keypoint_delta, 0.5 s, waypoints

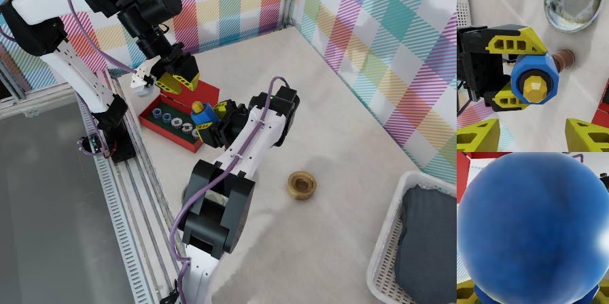R -51 636 514, -83 33 44, -48 -3 -88, 50. L -97 555 543, 50 81 -30, -74 58 35, 45. Camera 865, 0 83 56, 100 0 0

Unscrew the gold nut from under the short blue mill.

R500500500494499489505500510 L523539484497504508497500493
